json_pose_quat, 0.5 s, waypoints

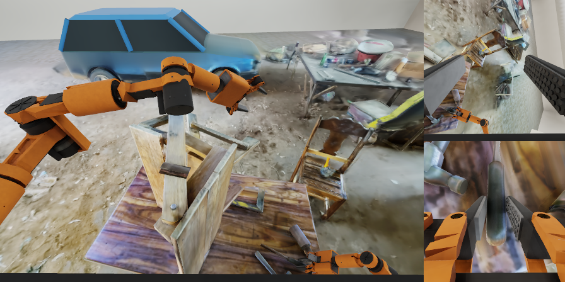R 322 -427 38, 19 36 -91, 88 -47 0, 27. L 590 -140 763, 54 -66 -52, 0 -62 79, 72. Base. Camera 53 1 1061, 75 0 -66, 0 -100 0
{"right": {"position": [0.322, -0.427, 0.038], "rotation": [0.107, -0.839, -0.504, -0.178], "gripper": 0.027}, "left": {"position": [0.590, -0.140, 0.763], "rotation": [0.419, 0.863, 0.122, 0.254], "gripper": 0.072}, "base": [0.000, 0.000, 0.000]}

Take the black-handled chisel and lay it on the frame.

{"right": {"position": [0.319, -0.430, 0.079], "rotation": [0.109, -0.839, -0.503, -0.175], "gripper": 0.000}, "left": {"position": [0.590, -0.141, 0.763], "rotation": [0.419, 0.863, 0.121, 0.255]}, "base": [0.000, 0.000, 0.001]}
